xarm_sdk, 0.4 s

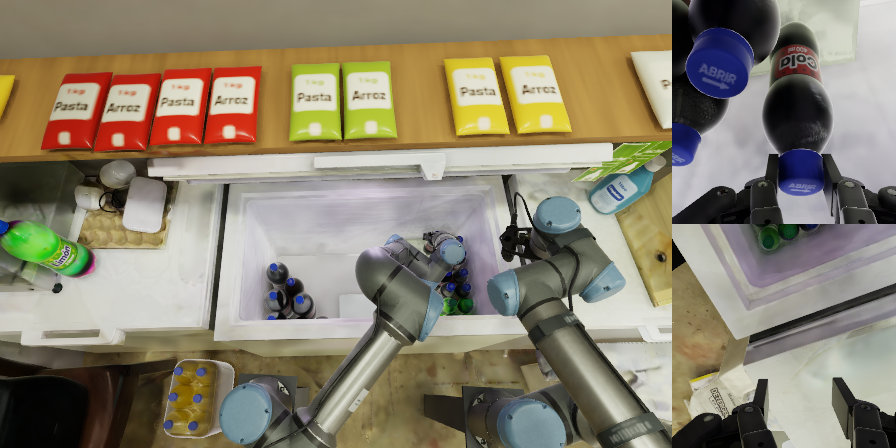R 351 -393 685, -10 -32 -94, 96 -29 0, 46. L 635 -250 214, 53 -5 -85, 9 100 0, 31. Camera 66 84 1634, 39 5 -92, 5 -100 -3
right.set_servo_cartesian([351.2, -393.5, 684.9, 180.0, 19.3, 73.1])
right.set_gripper_position(446)
left.set_servo_cartesian([634.6, -249.6, 213.8, -180.0, 31.9, 174.6])
left.set_gripper_position(297)

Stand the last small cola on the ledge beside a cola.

right.set_servo_cartesian([351.0, -393.5, 684.9, 180.0, 19.3, 73.1])
right.set_gripper_position(451)
left.set_servo_cartesian([623.2, -274.9, 199.8, -180.1, 32.5, 174.5])
left.set_gripper_position(190)
